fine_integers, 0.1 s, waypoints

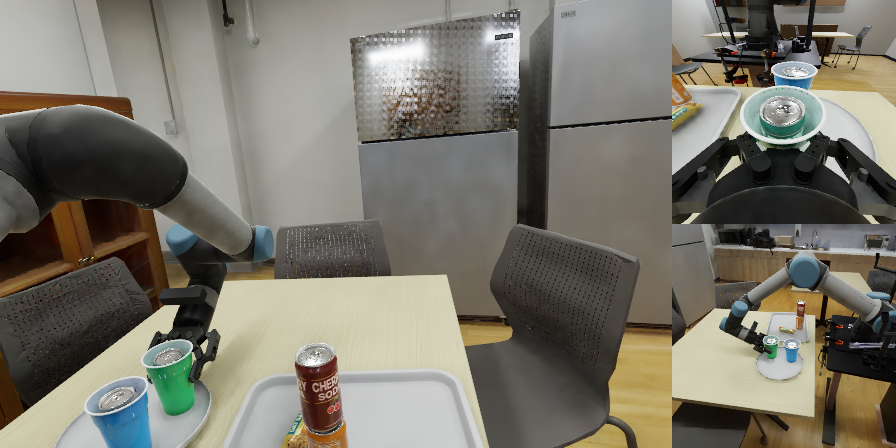R 507 199 70, -85 -16 -50, -18 98 0, 76. Camera -19 -339 503, 92 31 -24, 29 -95 -10
50747,19934,7002,1837,-20869,1124,7573

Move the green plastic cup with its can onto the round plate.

50673,20025,6829,1836,-20821,1129,7563
